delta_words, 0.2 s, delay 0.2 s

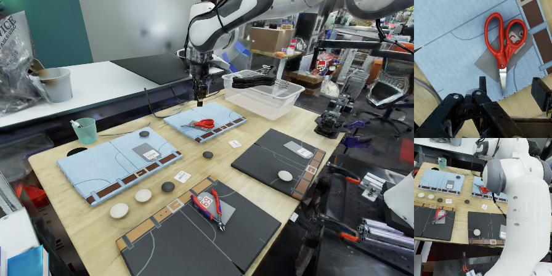R -12 349 784, 0 100 0, 27 -1 -96, 56. Camera 481, 4 56 83, 100 -7 0

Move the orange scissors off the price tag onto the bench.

R left 5 down 10 near 2 tipaway 0 close 16
